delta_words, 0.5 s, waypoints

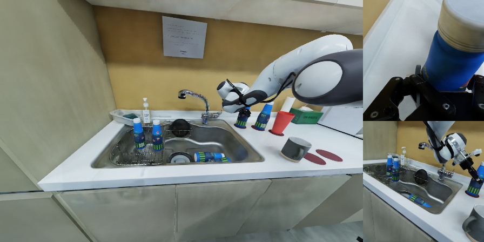R 514 274 742, 77 61 20, 26 0 -97, 67. Camera 379, 2 43 90, 100 -5 0

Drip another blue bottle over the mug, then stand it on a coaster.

R left 29 up 19 near 13 tipleft 2 open 21
